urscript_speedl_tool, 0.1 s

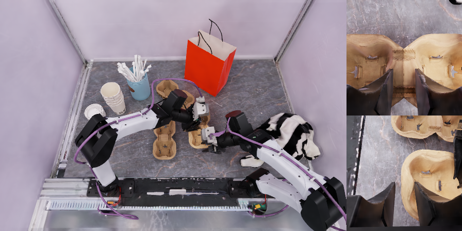R 102 829 318, -85 53 2, -7 -15 99, 30. L 89 832 420, 84 54 4, 5 -1 -100, 28. Camera 953, -3 87 49, 100 3 0

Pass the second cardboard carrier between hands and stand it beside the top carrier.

speedl(in_tool([0.000, 0.000, 0.000, 0.00, 0.00, 0.00]), a=5) # right
rq_move(167) # right
speedl(in_tool([0.000, 0.000, 0.000, 0.00, 0.00, 0.00]), a=5) # left
rq_move(206) # left
